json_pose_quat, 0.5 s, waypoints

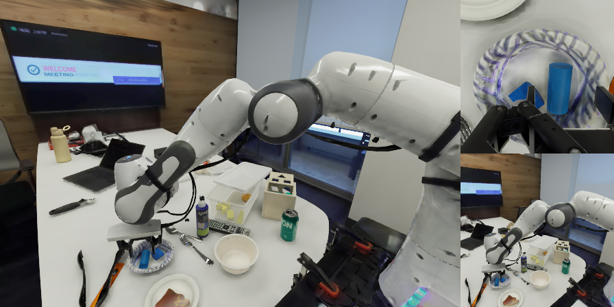R 631 370 53, 0 0 -100, 44 90 0, 66. Camera 43 505 609, 71 -62 -34, -65 -76 3
{"arm": {"position": [0.631, 0.370, 0.053], "rotation": [0.002, 0.226, 0.974, 0.001], "gripper": 0.066}}

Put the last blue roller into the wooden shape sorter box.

{"arm": {"position": [0.634, 0.369, 0.039], "rotation": [0.002, 0.240, 0.971, 0.001], "gripper": 0.035}}
